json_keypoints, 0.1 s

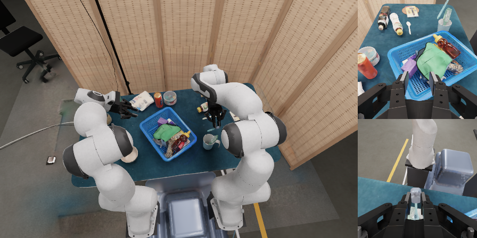R 369 -219 290, -72 -9 -69, -20 98 8, 15. L 503 259 280, 4 -76 -65, -100 -5 0, 35. Camera -166 21 1248, 53 -2 -85, -8 -100 -2
{"right": {"points": [454.6, -208.1, 373.1, 372.3, -236.0, 288.6, 365.2, -201.5, 291.4]}, "left": {"points": [499.2, 350.2, 358.0, 475.9, 257.4, 280.4, 531.1, 260.0, 280.4]}}

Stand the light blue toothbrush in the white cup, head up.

{"right": {"points": [425.6, -183.6, 374.3, 331.8, -198.4, 300.2, 330.6, -178.1, 300.5]}, "left": {"points": [499.3, 350.4, 357.9, 476.0, 257.6, 280.4, 531.2, 260.2, 280.4]}}
